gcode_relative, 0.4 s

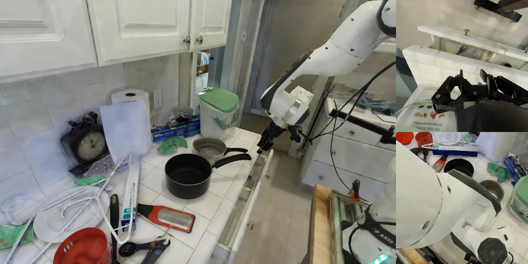R 410 -303 47, 32 3 -95, -25 97 -6, 53. Camera 315 551 585, 40 -76 -51, -86 -50 7

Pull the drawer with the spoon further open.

G91 G1 X-18.5 Y-18.8 Z-41.2 A0.5 B7.4 C-9.1 S53.7
